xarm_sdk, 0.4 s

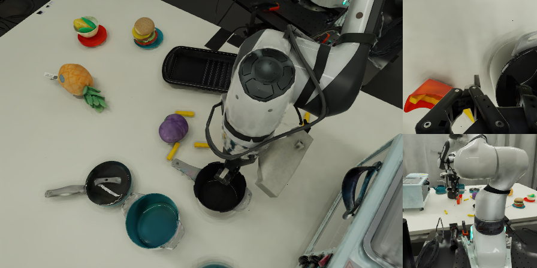R 697 227 68, 2 0 -100, 98 18 2, 42. Camera 890 335 665, -30 -34 -89, -74 68 -1
arm.set_servo_cartesian([696.6, 227.4, 68.1, 179.1, 0.4, 100.2])
arm.set_gripper_position(408)

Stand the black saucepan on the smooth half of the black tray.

arm.set_servo_cartesian([697.5, 228.4, 64.3, 177.6, 0.2, 100.2])
arm.set_gripper_position(367)
